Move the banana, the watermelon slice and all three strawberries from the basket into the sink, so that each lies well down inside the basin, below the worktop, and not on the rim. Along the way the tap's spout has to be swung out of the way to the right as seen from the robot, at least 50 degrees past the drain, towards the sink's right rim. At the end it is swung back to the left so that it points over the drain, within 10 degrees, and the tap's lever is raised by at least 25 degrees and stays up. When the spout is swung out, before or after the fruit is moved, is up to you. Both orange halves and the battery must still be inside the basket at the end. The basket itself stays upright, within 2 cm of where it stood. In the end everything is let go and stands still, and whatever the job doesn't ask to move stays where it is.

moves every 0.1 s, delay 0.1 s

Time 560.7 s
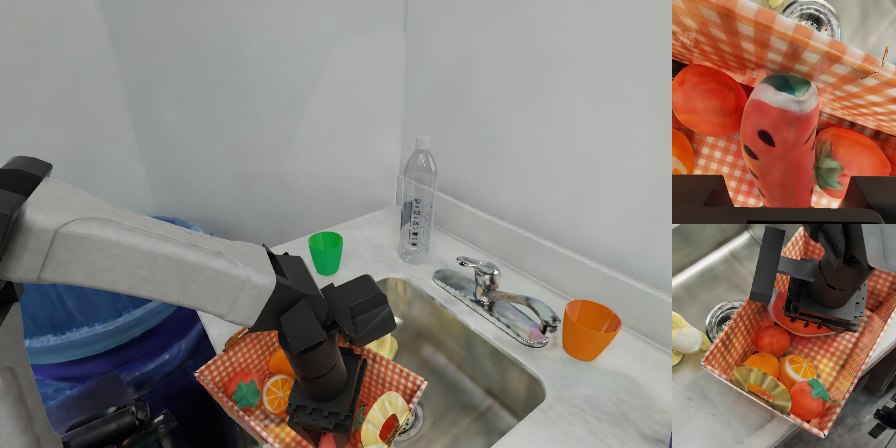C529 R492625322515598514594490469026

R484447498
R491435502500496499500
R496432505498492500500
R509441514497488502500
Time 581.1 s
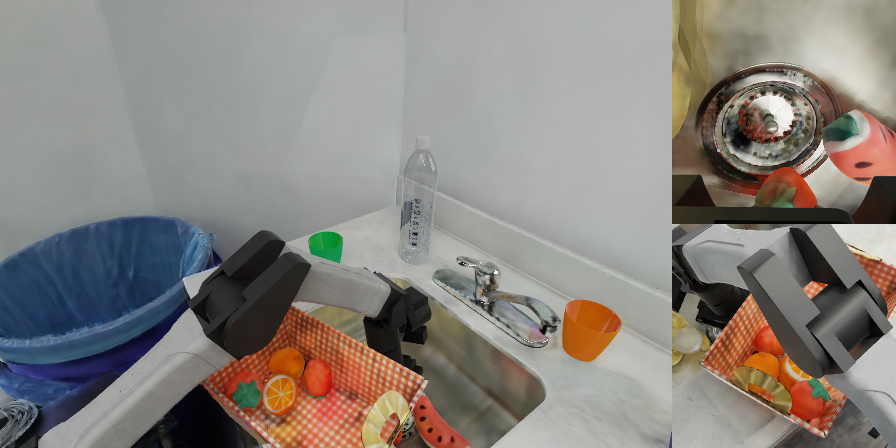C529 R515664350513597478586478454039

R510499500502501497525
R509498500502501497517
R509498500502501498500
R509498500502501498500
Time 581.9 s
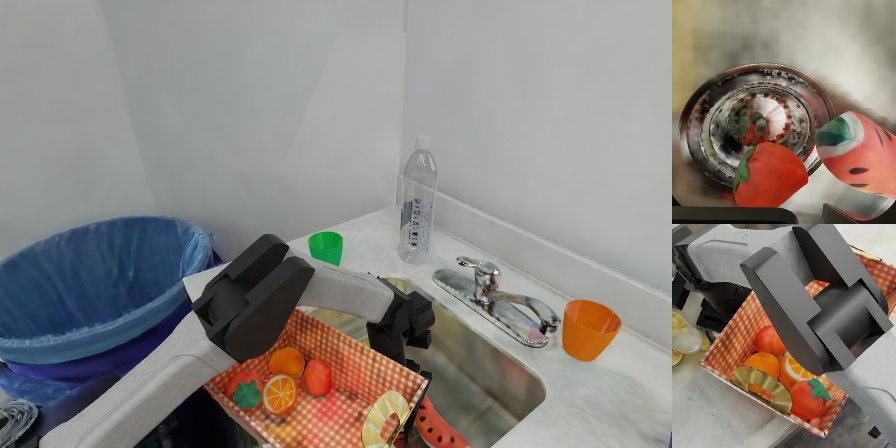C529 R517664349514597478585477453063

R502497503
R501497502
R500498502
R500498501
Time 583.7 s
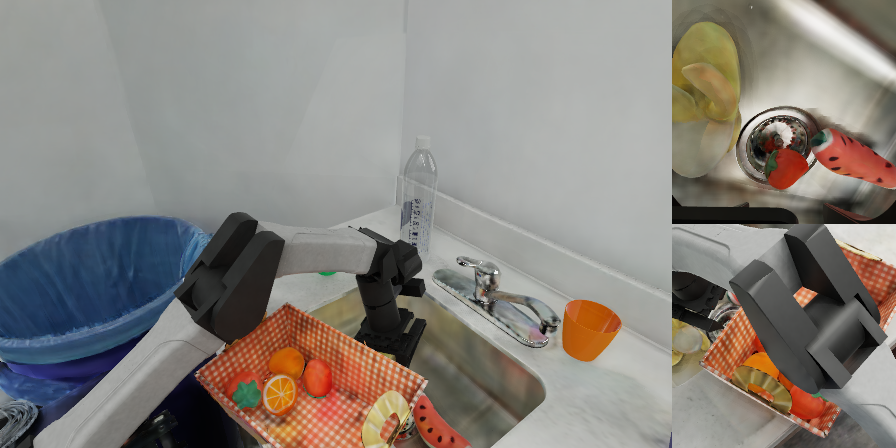C529 R516642367524596489581473447063

R485420507515512496500
R483421503516511498500
R481424497517511500500
R479426492517511501500
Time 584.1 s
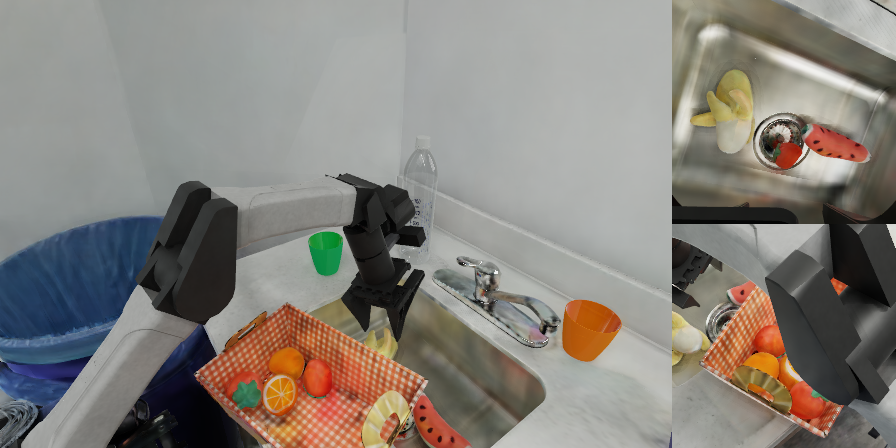C529 R514618371530595502574478437063

R477430483518511503500
R475433476518511504500
R467444466519511506500
R461455459520511508500
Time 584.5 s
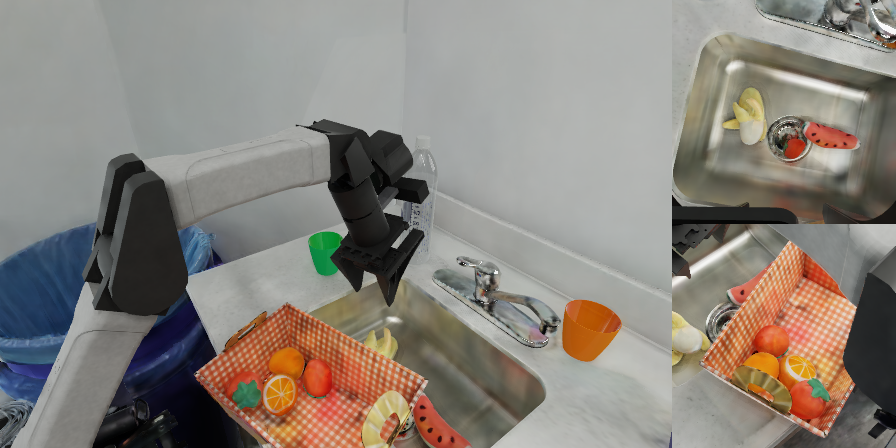C529 R510595365532593518568491427063

R458475459519510509500
R464488465519508507500
R470498474519507505500
R474506477518505505500
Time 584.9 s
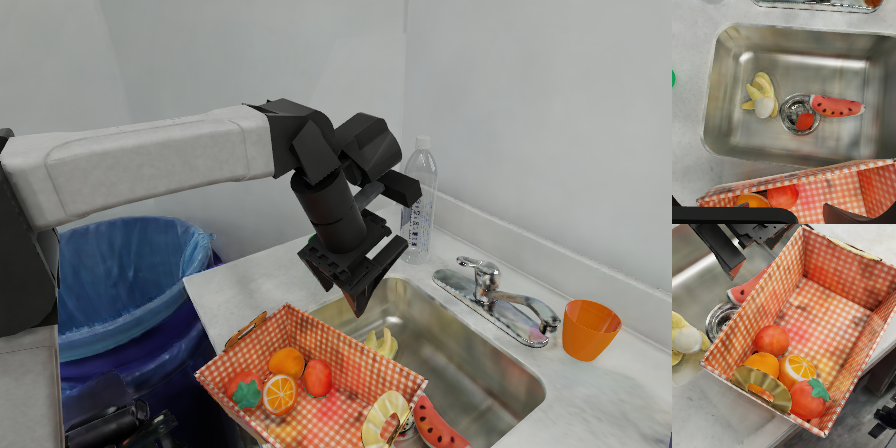C529 R496590350526592530560509421063

R477509479518505504500
R480509481517504503500
R485505487514503502500
R488503491512502501500
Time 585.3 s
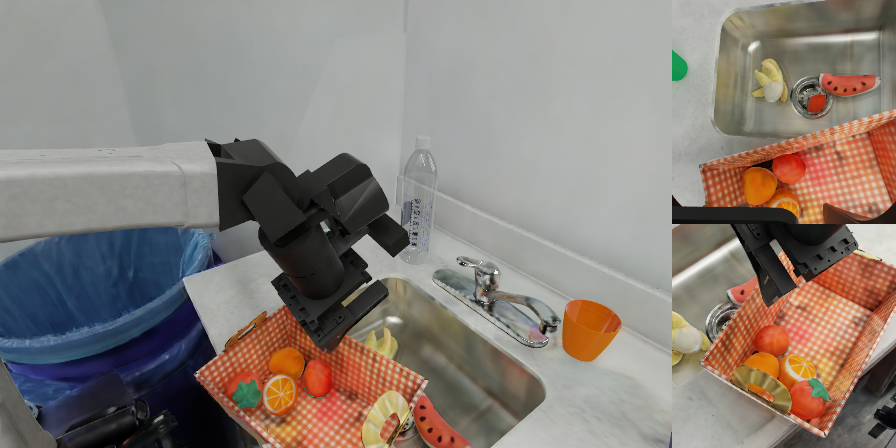C529 R489594341523588541554524419063

R490503493510501500500
R489505492508500501500
R489504491507500501500
R492503493506500500500
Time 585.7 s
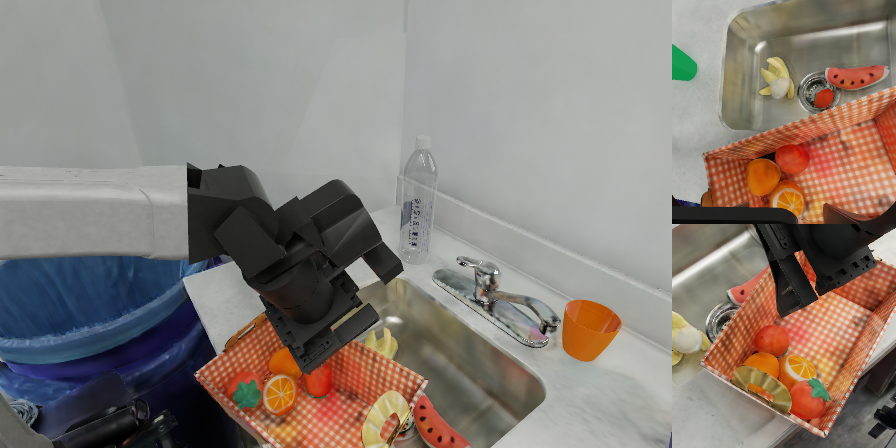C529 R486595338522585548552531420063

R492503494505500500500
R492502494504500500500
R492503494504500500500
R492503493504501500500
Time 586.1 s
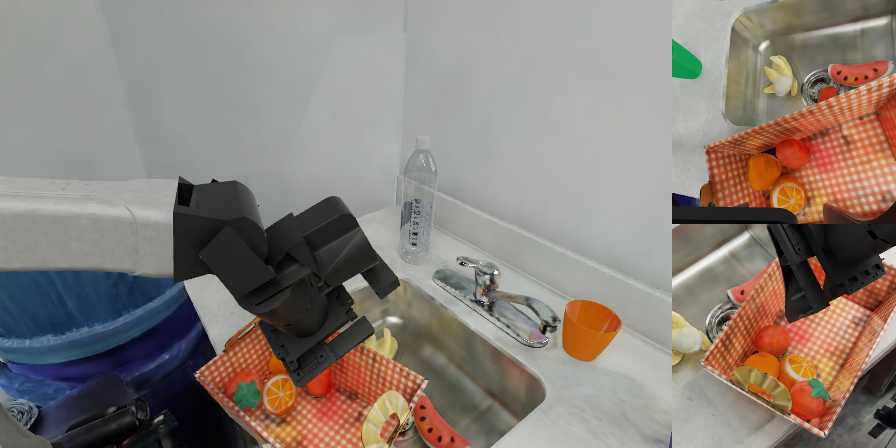C529 R484596337522583551551535421063

R493503494503500500500
R495501497
R496500499
R496500499
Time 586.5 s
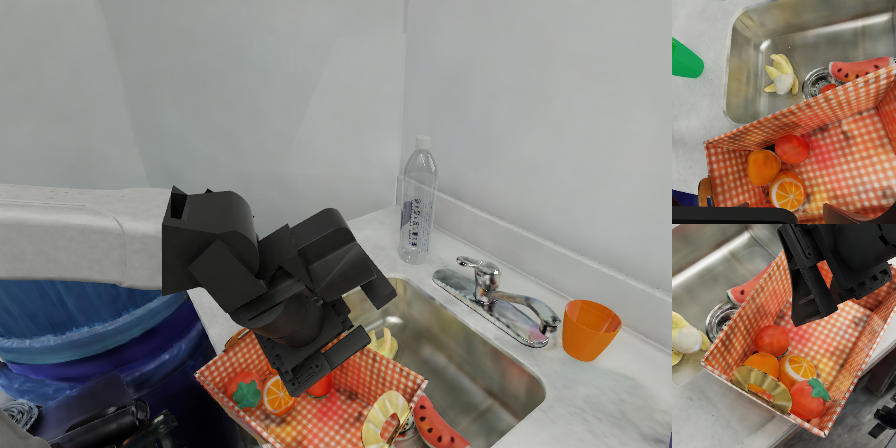C529 R483597336521582552551536422063

R496501499
R496501499
R497501498
hold
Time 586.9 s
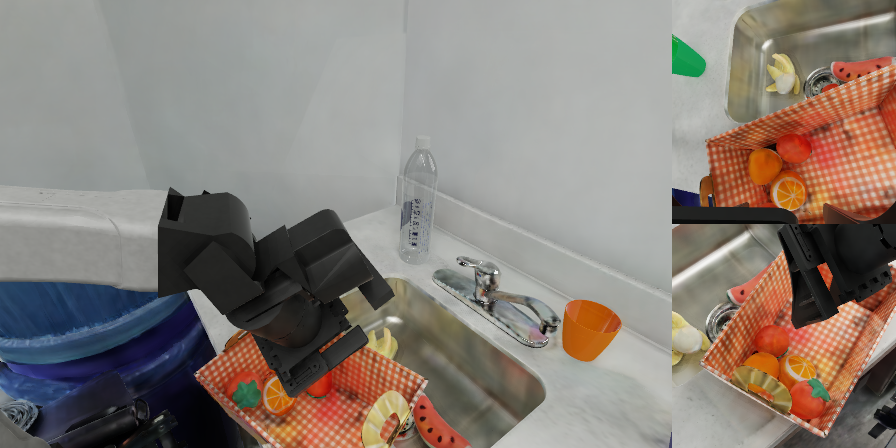C529 R483597336521582553551537422063

hold
hold
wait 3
R504513505499500501500
R508527509498500502500
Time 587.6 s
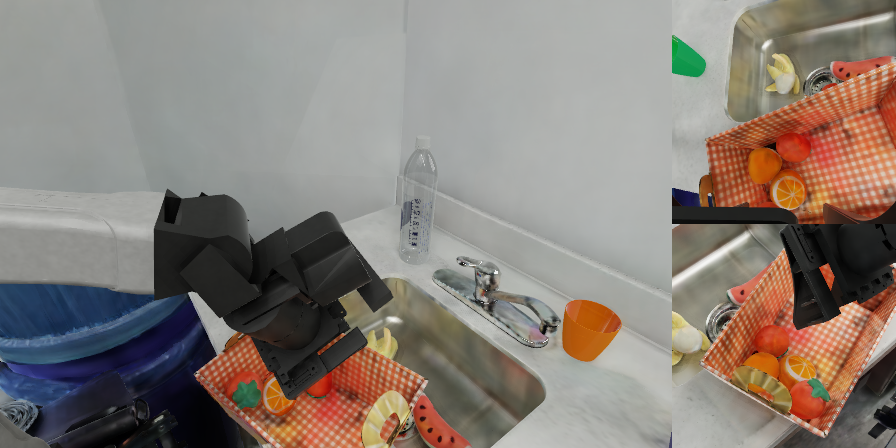C529 R483597335522582553551537422063

R507527509
R509534514498501503500
R511537518498501502500
R511529515
